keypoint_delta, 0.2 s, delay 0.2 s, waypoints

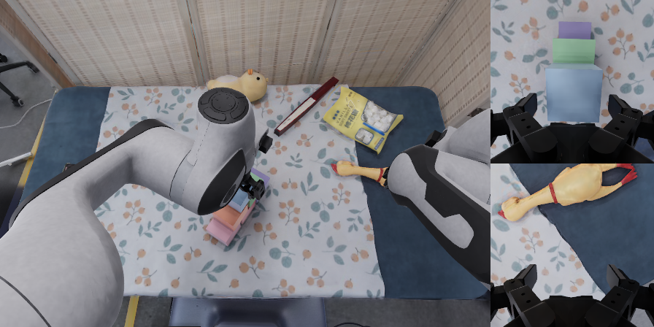R 379 678 214, 1 100 0, 83 -1 -56, 85. L -34 650 231, 0 100 0, 84 0 -55, 85. Camera 873, -2 91 40, 100 2 0

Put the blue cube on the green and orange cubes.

R499500500 L472441450501500498501501499
